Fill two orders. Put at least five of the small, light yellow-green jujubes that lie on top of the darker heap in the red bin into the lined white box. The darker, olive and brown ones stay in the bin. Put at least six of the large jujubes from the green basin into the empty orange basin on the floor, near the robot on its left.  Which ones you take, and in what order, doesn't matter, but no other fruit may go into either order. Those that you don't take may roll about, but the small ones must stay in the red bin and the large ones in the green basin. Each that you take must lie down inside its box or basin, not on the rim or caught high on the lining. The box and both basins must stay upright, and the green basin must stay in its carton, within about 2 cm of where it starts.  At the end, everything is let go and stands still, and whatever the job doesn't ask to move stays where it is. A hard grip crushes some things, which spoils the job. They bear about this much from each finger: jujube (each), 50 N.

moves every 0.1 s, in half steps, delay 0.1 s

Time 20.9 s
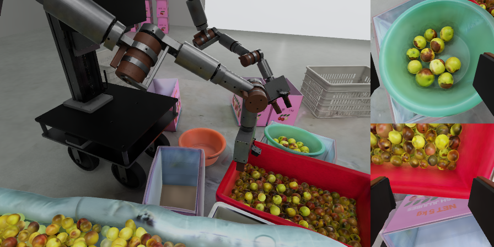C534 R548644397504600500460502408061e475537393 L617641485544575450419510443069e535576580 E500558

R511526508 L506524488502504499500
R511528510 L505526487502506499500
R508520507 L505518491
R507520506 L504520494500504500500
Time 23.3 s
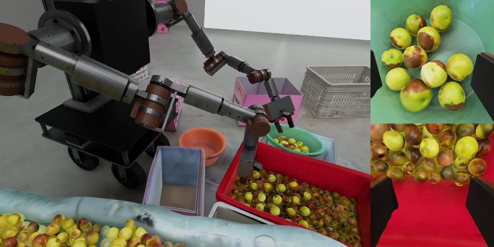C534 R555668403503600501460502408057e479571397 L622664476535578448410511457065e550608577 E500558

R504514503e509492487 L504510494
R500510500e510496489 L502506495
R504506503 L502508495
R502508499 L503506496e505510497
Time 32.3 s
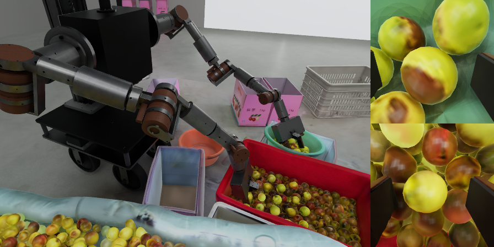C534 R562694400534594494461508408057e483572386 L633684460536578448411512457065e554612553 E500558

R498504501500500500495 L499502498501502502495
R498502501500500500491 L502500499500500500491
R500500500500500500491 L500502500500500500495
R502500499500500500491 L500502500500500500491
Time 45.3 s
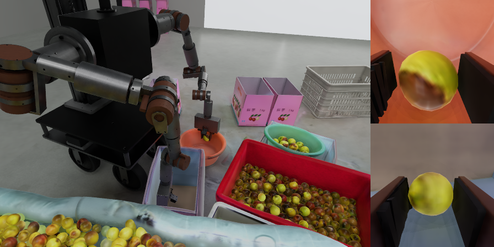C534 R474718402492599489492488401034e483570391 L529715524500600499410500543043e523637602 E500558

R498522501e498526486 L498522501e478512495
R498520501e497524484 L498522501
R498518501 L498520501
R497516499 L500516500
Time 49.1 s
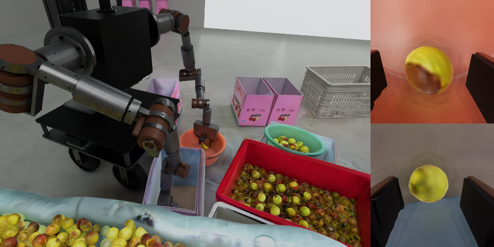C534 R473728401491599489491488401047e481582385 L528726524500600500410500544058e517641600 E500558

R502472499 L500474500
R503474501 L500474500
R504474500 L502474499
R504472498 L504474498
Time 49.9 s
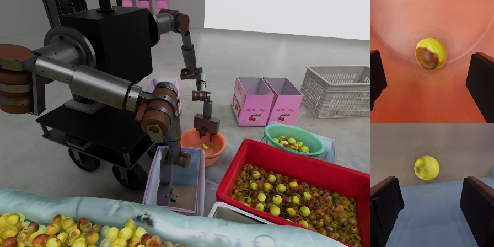C534 R474716402492599489492488401047e483570385 L529715524500600500410500544058e519639601 E500558

R504474500 L507476497497496499500
R506472499 L513478494497494499500
R506472499 L513478494497496499500
R506474499 L513476494497496499500
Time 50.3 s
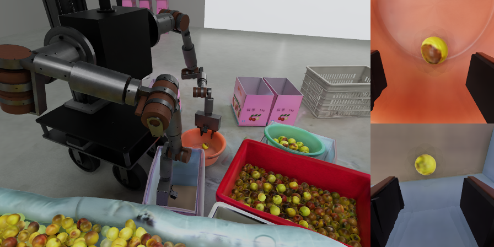C534 R474710402492599489492488401047e484565384 L530709523500600499409501542058e521639601 E500558

R506474499 L513478494497494499500
R506474499 L514478493497494499500
R508474498e501480479 L516480492499494498500
R511474499e500482478 L520484491496494497500
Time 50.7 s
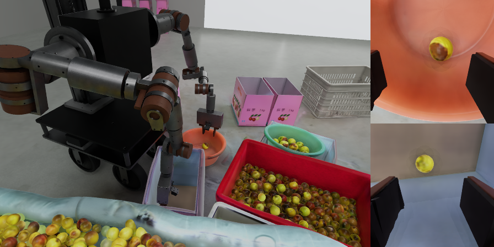C534 R475704401492599489492488401047e485559383 L533705522501600498408502538058e522638600 E500558

R511474499 L520484491496492497500
R508474498 L520484491496492497500
R508474498 L522484490496492497500
R511476499 L520484491497492499500
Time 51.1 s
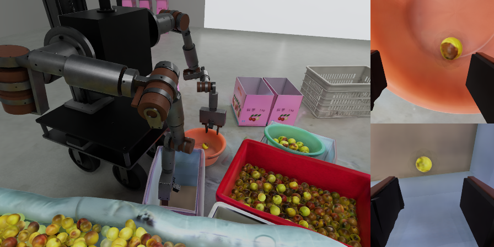C534 R477699401492599489492488401047e485555380 L538701520504600496406505533058e523638599 E500558

R513476498 L520484491497494499500
R513476498501500497500 L520484491496492497500
R514476498 L522484490496492497500
R514476496 L522484490496492497500
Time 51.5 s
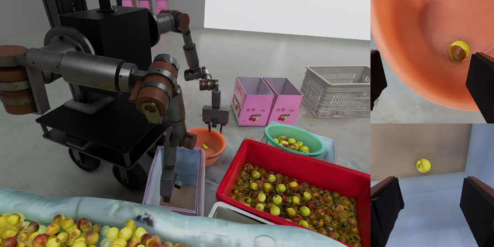C534 R479693401493599489492488401047e484550378 L542697518505600493404507528058e525637598 E500558

R514476498501498497500 L522484490495492498500
R514476498 L520486491497494499500
R516478497501500497500 L521486492497492499500
R517480499500500496500 L522484490496492497500
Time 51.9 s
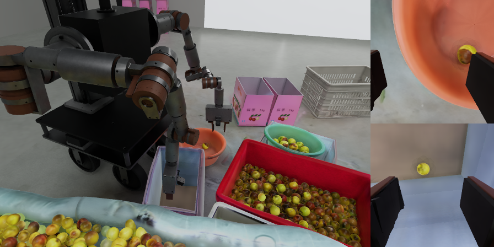C534 R482688400494599489493489401047e484545376 L547694516507599491403509522058e526637597 E500558

R517478499500498496500 L520484491496492497500
R519478498502498495500 L520484491496492497500
R519478498 L522484490496492497500
R518478496500498496500 L522486490497492499500
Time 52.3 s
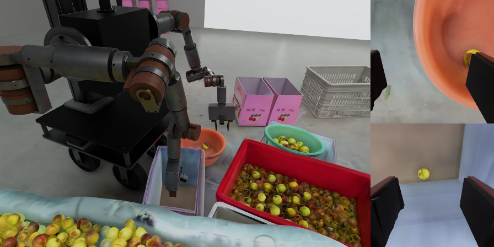C534 R486683400497599490493490401047e483540375 L551690514509599489402511516058e527637595 E500558

R519480498 L520486491497494499500
R521482497502498495500 L522484490496494497500
R521482497502498495500 L523484492496492497500
R521480497500498496500 L520484491496492497500
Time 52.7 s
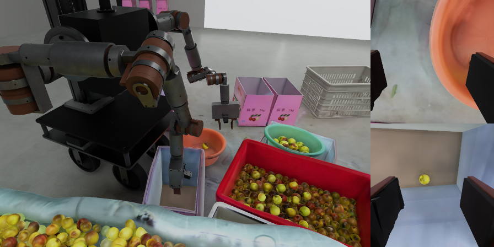C534 R490679399501600491494491401047e482536373 L556687512512599487401513511058e529636593 E500558

R521482497502498495500 L520484491496492497500
R521482497 L520484491496492500500
R521482497501500497500 L520486491497492499500
R523484498502498495500 L522486490496492497500
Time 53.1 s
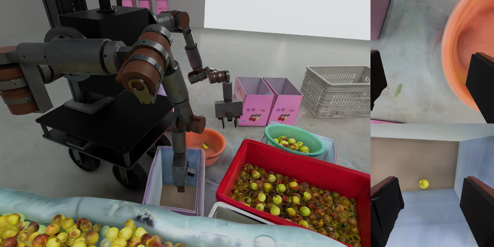C534 R494675399504600492496492400047e481533371 L560683510513598485401514505058e530636591 E500558

R522484496 L522484490496492497500
R522484496500498496500 L523484492496492497500
R523484498502500495500 L522484490496494497500
R522484496502500495500 L521486492497492499500
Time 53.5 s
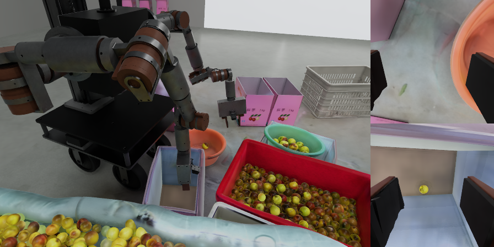C534 R499671398507599493497493400047e480530369 L565680508516597484401516499058e531635589 E500558

R522486496 L520484491497492499500
R522486496501498497500 L520484491496492497500
R522486496502498495500 L522484490496492497500
R524486495502498495500 L522484490496492497500
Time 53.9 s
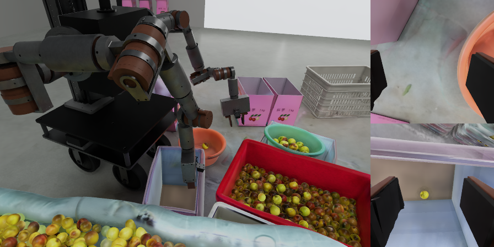C534 R504668397510599494497494400047e479529366 L569676506519597483402518492058e533635587 E500558

R524484495500498496500 L522484490496492497500e499504485
R523486498500498496500 L520486491497494499500
R523486498502498495500 L520484491496494500500
R522486496 L521484492496492497500
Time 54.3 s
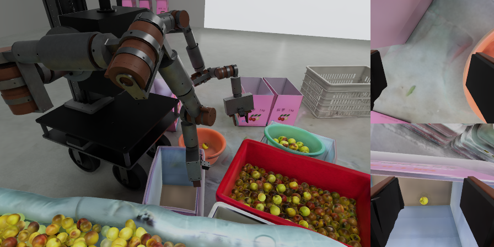C534 R508665397513599495499495400047e478527365 L573673504521596482403519487058e533635584 E500558

R522486496501498497500 L520486491496492497500
R523486498502498495500 L522486490496492497500
R524486495 L523484492496492497500
R522486496501498497500 L520484491497492499500
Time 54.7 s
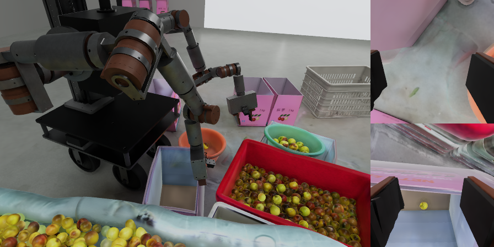C534 R514662396517598496500496400047e477526362 L578670502524595480404520481058e535634581 E500558

R523488498502498495500 L520484491497492499500
R525488497502500495500 L522484490496494497500
R525488497502500495500 L522486490496492497500
R525488497 L522486490496492497500e500502480
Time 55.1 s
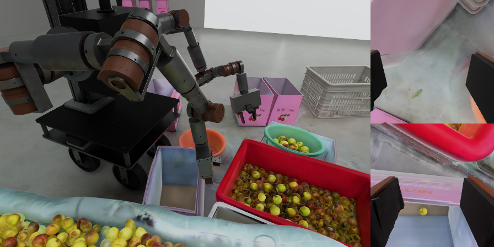C534 R519659395520598497501497400047e477525360 L583666500526594480405521475058e537633578 E500558

R525488497501498497500 L522484490496494497500
R523490498502498495500 L520486491496492500500
R523492498 L520486491496492500500
R525492497500498496500 L522486490496492497500
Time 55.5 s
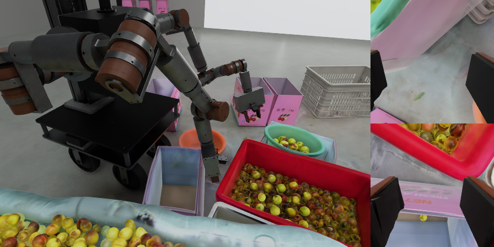C534 R525656394523597499502498400047e476525358 L587663498529593479407521469058e537632575 E500558

R528492498502498495500 L524488489496492497500
R526492499503498496500 L521488488496494497500
R526492499502498495500 L522488490497492499500
R525494497 L522488490497492499500
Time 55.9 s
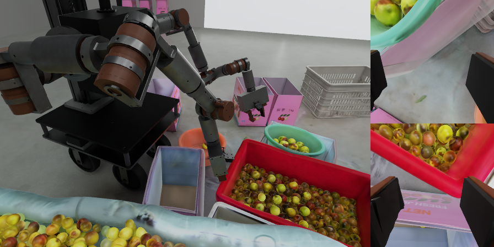C534 R531654394527596500503499400047e476526356 L592660496531593479410522463058e539631572 E500558

R525498497501498497500 L523488487496492497500
R529500500502498495500 L523490487496492497500
R527502501 L523490487496494497500
R527502501501500497500 L524490489497492499500
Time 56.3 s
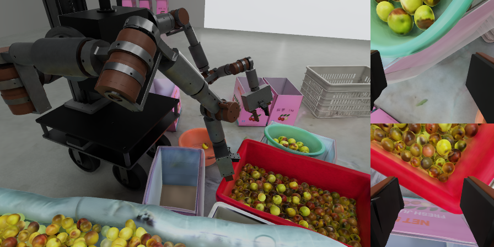C534 R537653393530595501505500400047e476527355 L597658494534591478412523458058e540630569 E500558

R527502501502498495500 L524492489497492499500
R524502500 L523490487496494497500
R524508500501500497500 L521494488496492497500
R526512503502498495500 L523498487496492497500
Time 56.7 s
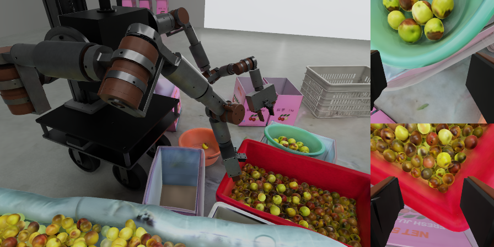C534 R542654393533594502506500400047e477530355 L602656491537590478415523453058e542628566 E500558

R524514504 L524498486497492499500
R521514503501498497500 L524498484497492499500
R521514503502498495500 L524498484496492497500
R522514500 L521498488496492497500
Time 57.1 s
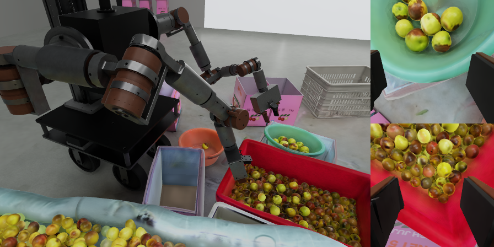C534 R548656393536593504507501400047e478535355 L607655488539589478418523447058e543627562 E500558

R520518504501500497500 L520504486497494499500
R518520505502498495500 L519510484497494499500
R517522503 L520510486496492497500
R517522503501498497500 L520510486495492498500
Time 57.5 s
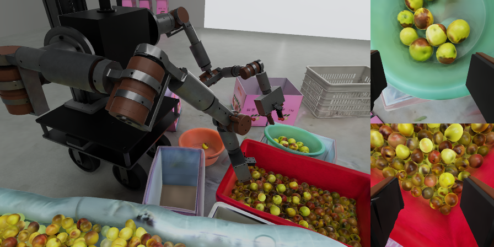C534 R553660394539592505508502400047e480539356 L612657485542588479422523442058e543626559 E500558

R517522508502498495500 L520510486497492499500
R516522506 L519510484497492499500
R515522504501498497500 L517514485496492497500
R515522504502498495500 L516516486496492497500
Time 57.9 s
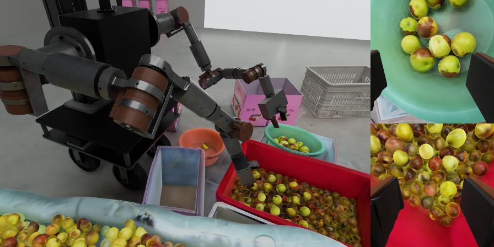C534 R556664395542591506509502400047e481544357 L616659482545587479426523437058e543625556 E500558

R517522503 L516516486497494499500
R516522506501498497500 L516516486497494499500
R517524508502498495500 L517516485497492499500
R515522504 L516516486497492499500
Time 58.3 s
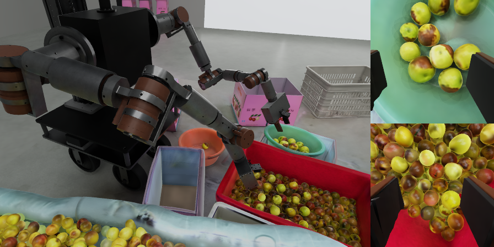C534 R561668396545589508511503401047e482550358 L620662478547586479430522433058e543625553 E500558

R507512501 L507508492
R508512503501500497495 L508508494497496499500
R511518504501498497495 L512512492
R511518504 L512514492499496498500
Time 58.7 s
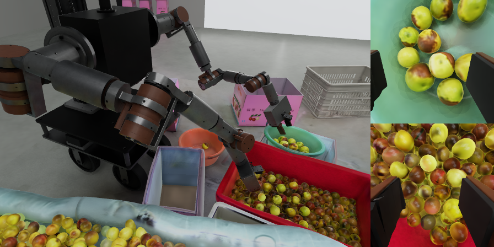C534 R563671397546588508512503401044e482554359 L622664476549585479432522430058e542624551 E500558

R511516504501500497500 L512512492
R509514505 L508512494498498501500
R508514503 L508510494498496501500
R507512501502500499500 L508510494
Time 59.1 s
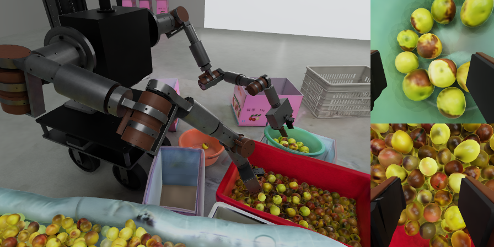C534 R565675397548588509512503401044e482558359 L624667475550584480434522428058e542623550 E500558

R505510502 L506508495499498498500
R504510500 L506508495
R505510502499498498500 L505508496
R504510503 L505506497498498501500
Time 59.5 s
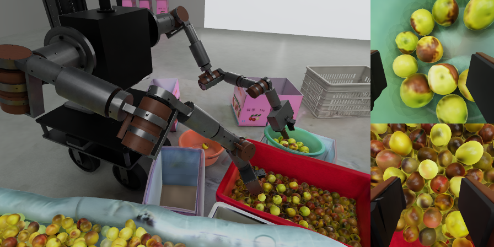C534 R567677397548587509512504401044e482561360 L626669474550584480435522427058e542623548 E500558

R504506503 L504504498
R503506501 L502504499
R503506501 L504506498
R503506501 L504506498
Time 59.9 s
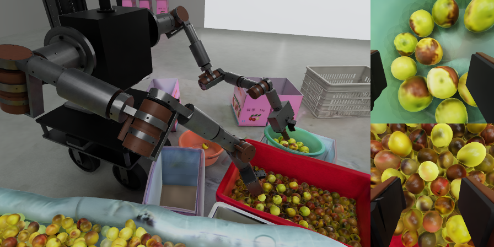C534 R568678397549587509513504401044e482563360 L627670473551584480436521426058e543622548 E500558

R503506501 L504504498
R501506502 L502504499
R501506502 L502506499
R503506501 L502506499
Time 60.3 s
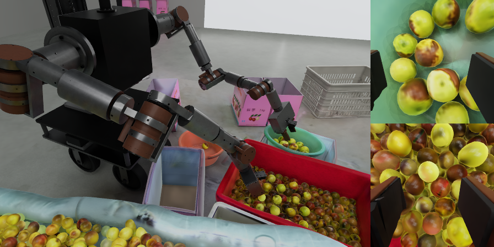C534 R568679398549587509513504401043e482564361 L627671473551584480436521426058e543622547 E500558

R504506503 L503506501
R503506501 L504506498
R503506501 L504506498
R503506501 L502504499
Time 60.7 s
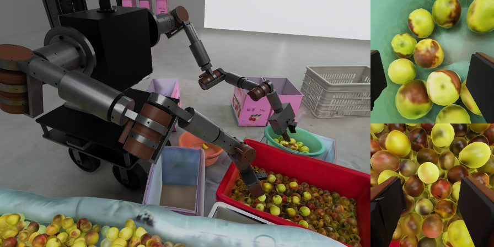C534 R569680398549587509513504401043e482566361 L628672473551584480436521426058e543622547 E500558

R503506501 L502504499
L502504499
hold
hold
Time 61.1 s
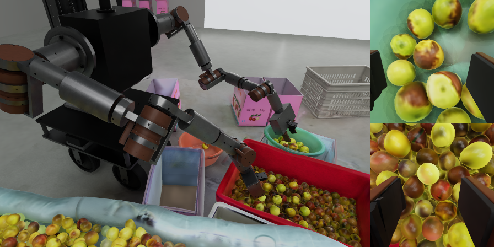C534 R569681398549587510513504401043e482567362 L628672472551584480436521426058e543621547 E500558

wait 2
R506510504 L506510499
R510520506 L514520496
R511526508 L514522496
R511526508 L514522496
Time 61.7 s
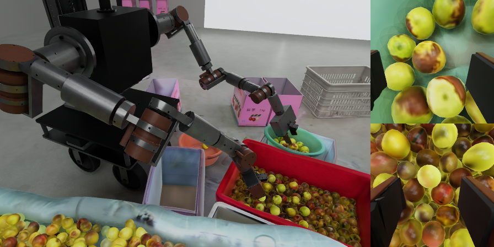C534 R571683399549587509513503401043e482571363 L630675472551584480436521426058e544621546 E500558

R511526508 L514524498
R511526508 L514522498
R511524504 L513520494
R511524504 L511518495
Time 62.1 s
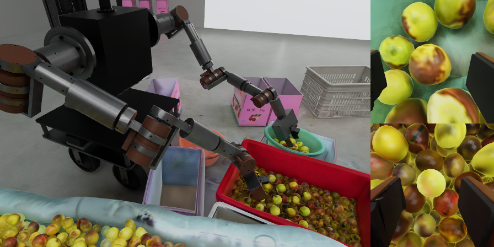C534 R574688400549587509513503401043e482578367 L633680471551584480436521426058e545619544 E500558

R506518504 L510514498
R504512503 L506510499
R504510503 L505508497
R505510502 L505508497
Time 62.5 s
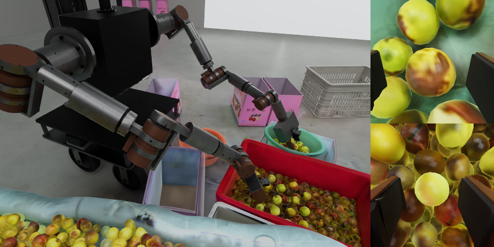C534 R575692400549587509513503401043e481583370 L635683471550584480436521426058e545617542 E500558

R505510502 L505508497
R504510503 L505508497
R504510503 L505508497
R504512503 L505510497
